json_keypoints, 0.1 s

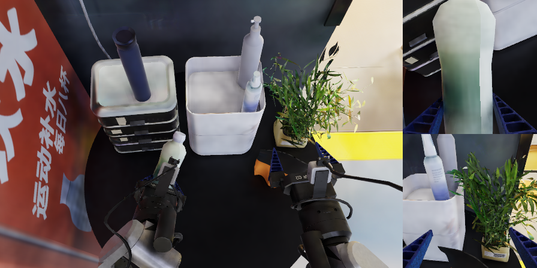R 439 -216 298, 97 14 -21, 15 -99 0, 103. L 390 113 178, 72 -3 -70, -27 -93 -24, 62. Camera 154 7 1059, 39 1 -92, 1 -100 0
{"right": {"points": [323.1, -233.0, 323.3, 430.2, -154.9, 298.5, 448.3, -276.6, 298.3]}, "left": {"points": [304.5, 116.4, 261.8, 379.4, 74.7, 168.3, 401.4, 151.3, 187.7]}}

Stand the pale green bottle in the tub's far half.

{"right": {"points": [323.1, -233.0, 323.4, 430.1, -154.8, 298.4, 448.3, -276.6, 298.3]}, "left": {"points": [305.7, 96.2, 297.1, 398.0, 60.4, 226.4, 409.5, 99.0, 233.7]}}
